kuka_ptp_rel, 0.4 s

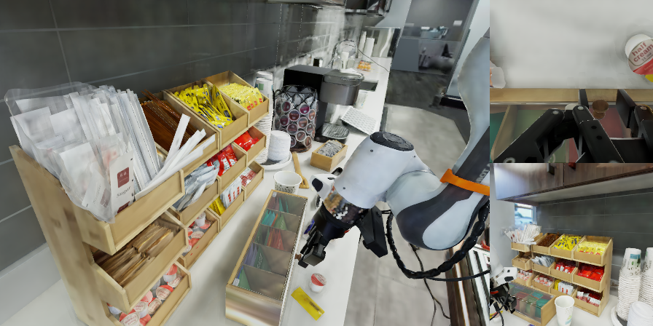R joints 27 10 -12 -154 -11 182 14, 465 129 47, 30 5 -95, -18 98 -1, 35. Camera 376 625 559, 42 -77 -48, -87 -50 5

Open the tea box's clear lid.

PTP_REL {A1 -0.12, A2 0.09, A3 0.06, A4 0.03, A5 -0.17, A6 0.04, A7 0.10}
GRIP(35.7)
